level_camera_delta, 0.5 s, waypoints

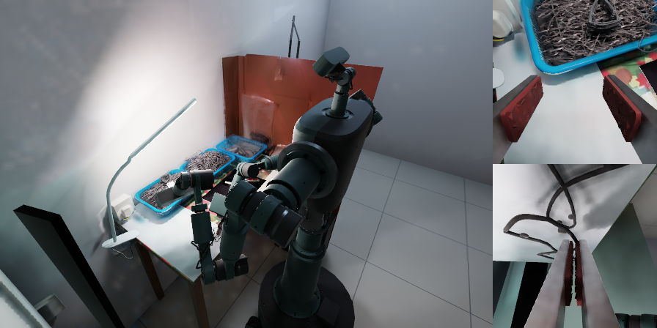R -110 785 653, -34 73 -59, 87 1 -50, 1. L -301 679 735, -39 77 52, 80 0 60, 46. Camera 826, 0 56 83, 100 0 0

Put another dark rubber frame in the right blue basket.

R489473692495541497499 L500500500500500500499
